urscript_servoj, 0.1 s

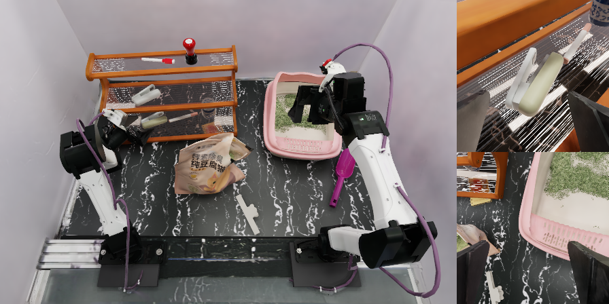R joints 8 72 77 -42 -10 10, 341 -221 300, 77 27 -58, 18 -96 -21, 87. L joints 22 131 51 80 62 -1, 473 337 61, 78 -63 0, -63 -78 0, 86. Camera -181 8 963, 50 0 -86, 0 -100 0
servoj([0.1368, 1.2485, 1.3478, -0.7264, -0.1775, 0.1787]) # right
rq_move(0) # right
servoj([0.3892, 2.2884, 0.8966, 1.4040, 1.0782, -0.0097]) # left
rq_move(2) # left

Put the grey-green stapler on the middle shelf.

servoj([0.3621, 2.3563, 0.9500, 1.4401, 1.0778, -0.0523]) # left
rq_move(0) # left
